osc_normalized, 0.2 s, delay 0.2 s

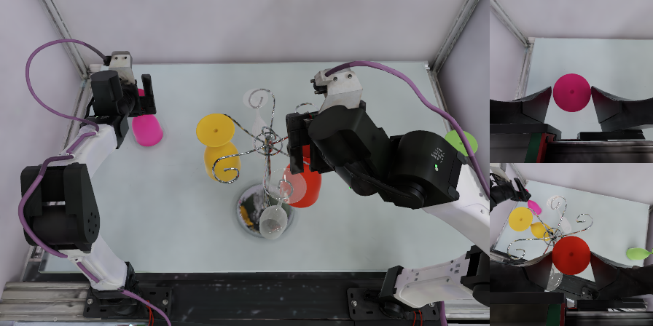R 201 -91 378, 82 28 -50, 28 -96 -7, 74. L 487 327 164, 90 4 -44, 4 -100 -1, 84. Camera -178 5 941, 51 3 -86, 1 -100 -3

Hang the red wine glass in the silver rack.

[-0.004, -0.043, -0.004, 0.003, -0.001, 0.017, 0.19, 0.000, 0.000, 0.000, 0.000, 0.000, 0.000, -0.99]
